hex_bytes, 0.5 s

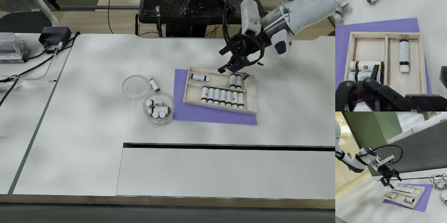R 193 437 420, -58 81 10, 19 2 98, 83. Camera 561, 0 90 44, 100 0 0

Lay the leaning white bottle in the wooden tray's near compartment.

8038047FB7FB8057FA00F
